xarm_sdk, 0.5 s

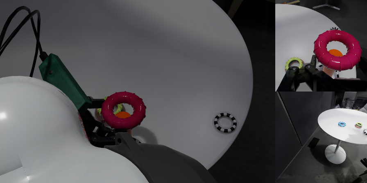R 460 -119 215, 17 -80 -58, -97 -23 3, 85. Camera 11 -14 950, 55 -19 -81, -33 -94 0
arm.set_servo_cartesian([460.3, -119.2, 214.8, 176.6, -54.6, -73.8])
arm.set_gripper_position(823)

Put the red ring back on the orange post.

arm.set_servo_cartesian([457.3, -120.8, 204.7, 179.6, -55.4, -76.3])
arm.set_gripper_position(716)
